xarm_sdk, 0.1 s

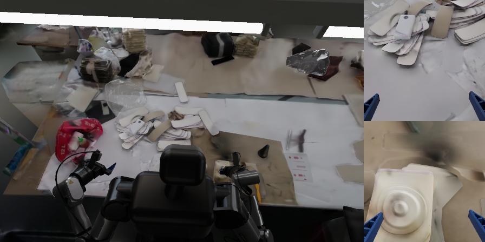R 281 -324 160, 52 4 -85, 11 -99 2, 101. L 248 416 259, 77 -30 -57, -37 -93 -1, 101. Camera -192 -34 1362, 56 2 -83, 6 -100 1
right.set_servo_cartesian([281.2, -324.0, 160.2, 178.9, -31.5, 6.8])
right.set_gripper_position(847)
left.set_servo_cartesian([247.7, 415.9, 258.9, -178.6, -55.3, -22.8])
left.set_gripper_position(850)

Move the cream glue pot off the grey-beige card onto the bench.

right.set_servo_cartesian([293.3, -287.0, 151.1, 179.9, -32.3, 7.5])
right.set_gripper_position(850)
